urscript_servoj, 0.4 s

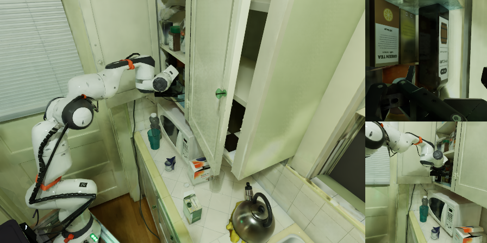R joints 43 18 -43 -91 93 144 -91, 806 147 493, 78 56 -30, -58 81 1, 88. Camera -77 -654 1006, 64 49 -59, 61 -79 1
servoj([0.7480, 0.3065, -0.7493, -1.5813, 1.6256, 2.5183, -1.5906])
rq_move(1)

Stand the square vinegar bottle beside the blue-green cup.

servoj([0.7027, 0.3614, -0.7340, -1.5311, 1.6978, 2.4686, -1.6430])
